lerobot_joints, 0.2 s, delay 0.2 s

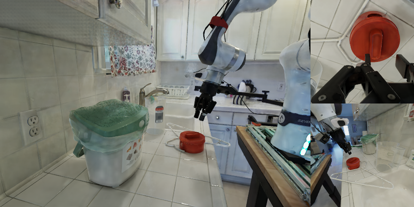R joints 4 -8 -18 -167 60 165 -99, 343 -93 150, 25 18 -95, -46 89 5, 46. Camera 390 622 370, 22 -95 -22, -97 -23 1
{"j1.pos": 3.7, "j2.pos": -7.9, "j3.pos": -18.0, "j4.pos": -167.0, "j5.pos": 60.3, "j6.pos": 165.1, "j7.pos": -99.4, "grip.pos": 52}

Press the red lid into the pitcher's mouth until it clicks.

{"j1.pos": 8.0, "j2.pos": -4.6, "j3.pos": -18.3, "j4.pos": -165.6, "j5.pos": 75.8, "j6.pos": 167.8, "j7.pos": -112.9, "grip.pos": 52}
